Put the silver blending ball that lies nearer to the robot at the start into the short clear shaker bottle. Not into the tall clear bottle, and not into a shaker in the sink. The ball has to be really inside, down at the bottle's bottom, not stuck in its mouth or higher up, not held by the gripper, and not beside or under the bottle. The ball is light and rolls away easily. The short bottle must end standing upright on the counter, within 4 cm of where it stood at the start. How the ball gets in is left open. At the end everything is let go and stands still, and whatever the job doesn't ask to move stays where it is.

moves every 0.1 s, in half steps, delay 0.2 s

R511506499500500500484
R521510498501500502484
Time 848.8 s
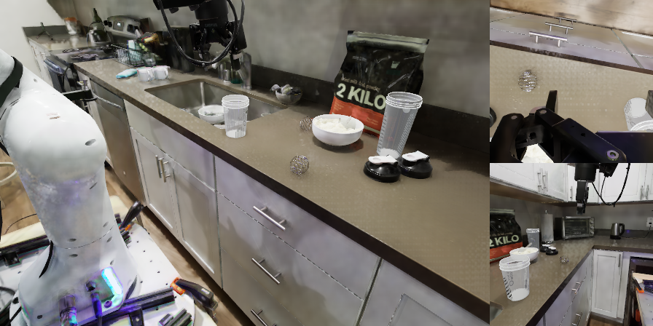C531 R487542424514599502424510564088e402468330

R554526494499500503486
R584540491500498504500
R620562488499498507500
R647578487498496508500
R661592487496496509500
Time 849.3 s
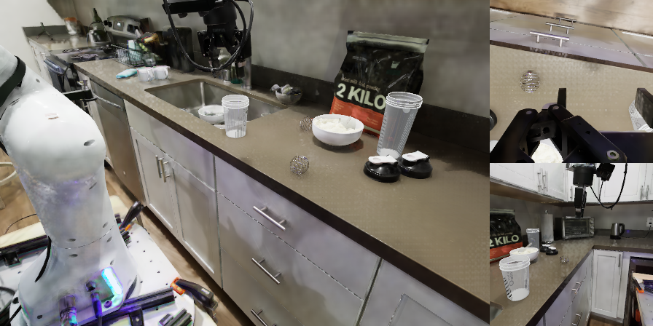C531 R495547423512599502424508564071e407467335

R668598492496496509500
R661602495496496509500
R653604497496494509500
R632602500496494509500
R616600504498494508500
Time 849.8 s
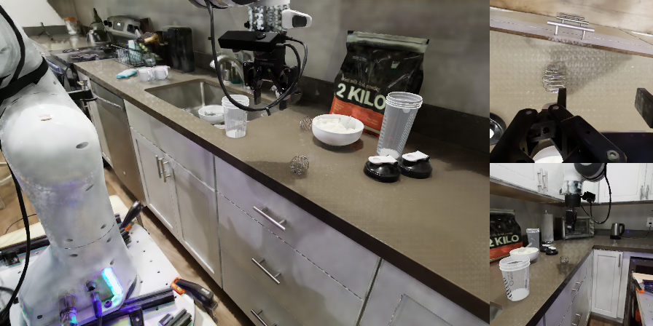C531 R521567419505600502423503563071e426463348

R591592508499496507500
R571584510501498506500
R550570512
R536556512
R527536513
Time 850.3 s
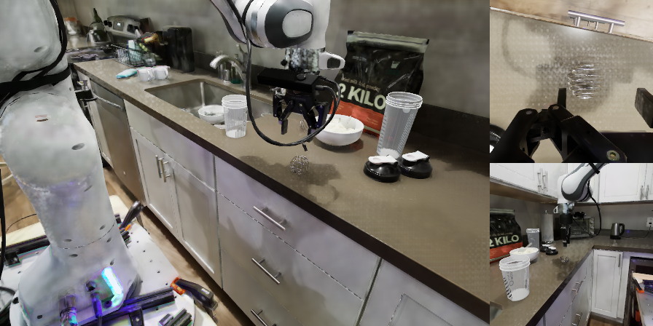C531 R536586417501600499422501562071e444466360

R520522512
R516508509
R515498508
R514494509
R514494509
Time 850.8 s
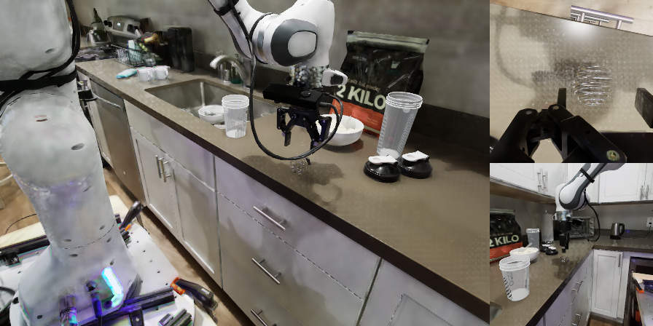C531 R537592418500600498422501562071e449468363

R513494507
R513494507
R512496505
R508498502
R505500502
hold
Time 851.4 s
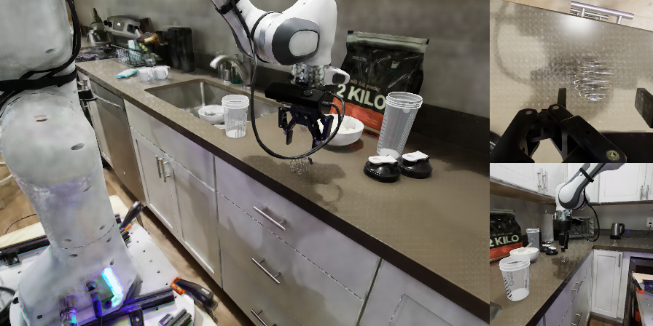C531 R539591418500600500421500562071e449468363

hold
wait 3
R496508502
R496516502
R496536502
R495554503
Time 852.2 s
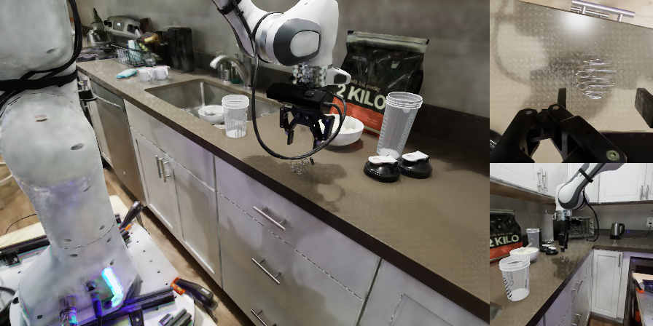C531 R539591419500600500421500562071e450468364

R492562502
R491564500
R489554501
R489544501
R487530500
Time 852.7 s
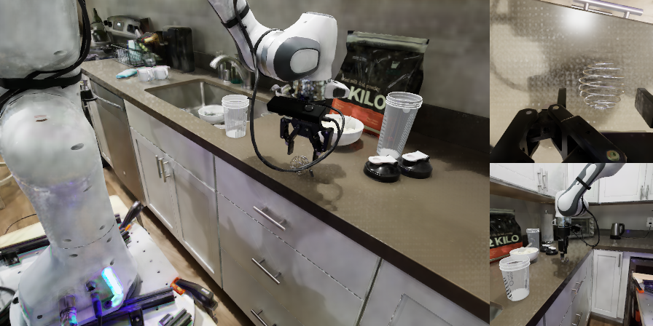C531 R540601419500600500422500562071e454470367

R487518500
R487510500500498500460
R487504500500498500460
R487502500500498500460
R487500500500498500460
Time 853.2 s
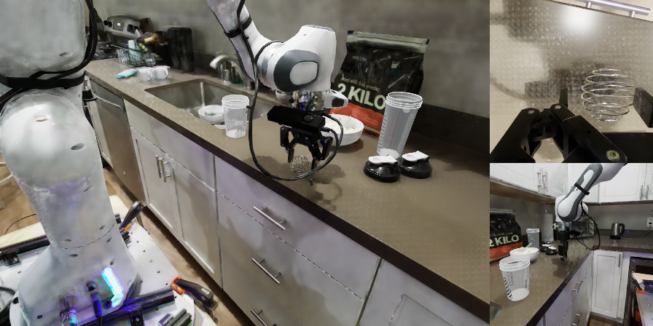C531 R540605419500600500421500562059e457472369

R487502500500498500460
R487502500500500500460
R487502500500500500460
R486502499500500500460
R487502498
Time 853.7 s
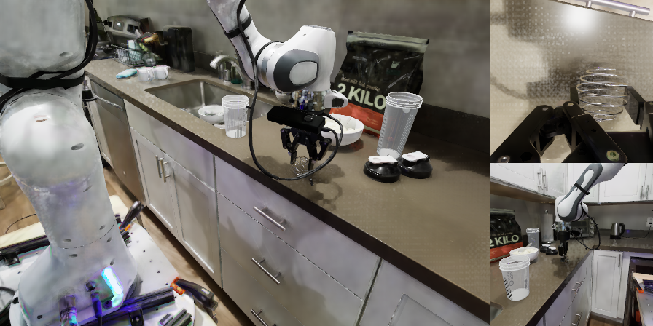C531 R540605419500600500421500561050e457472369

R487502498
R487502498
R489502497
R494502497
R496502497
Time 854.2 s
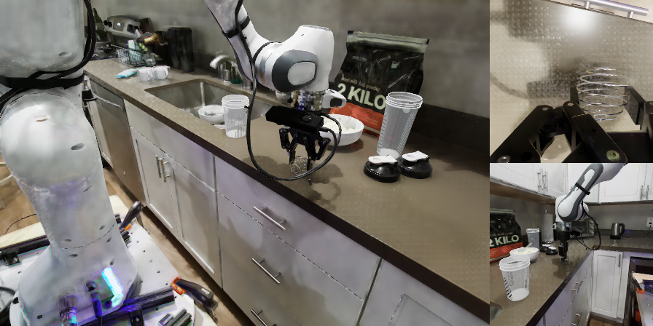C531 R539605419501600501421500561050e456471368

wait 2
R499492498
R499482498
R500452500
R500422500
R498390505
R498368508
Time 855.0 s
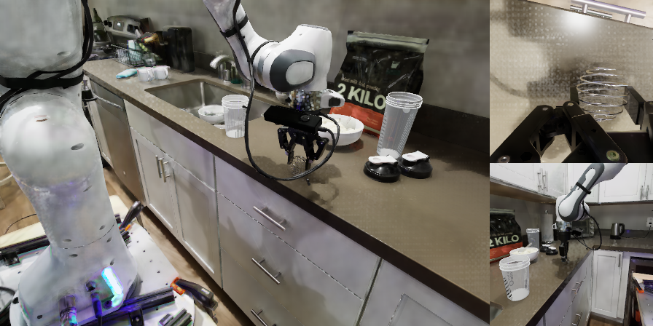C531 R538603419500600501421500561050e454470367

R496372514
R497386515
R500416513
R503438510
R507460505
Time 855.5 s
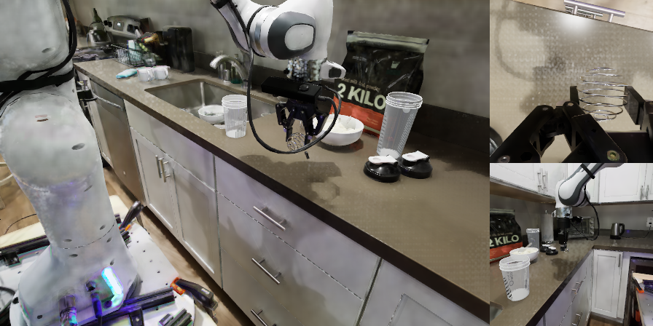C531 R536585421500600502421499561050e446467362

R512472501
R513476500
R515476499
R515476499
R515476499
R515480499
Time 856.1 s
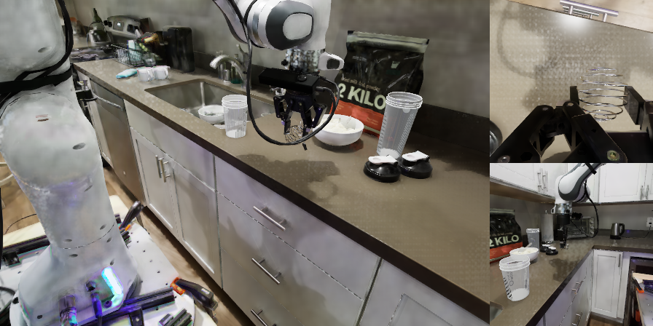C531 R535583422500600502421499561050e444466361

R512486498
R508494498
R505500497
R504504498
R502506499
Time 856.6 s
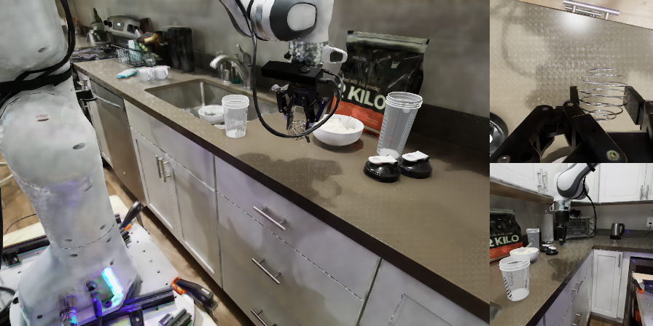C531 R536579422500600500421500562050e444466361

R502506499
R502506499
R502504499
hold
hold
R499490507
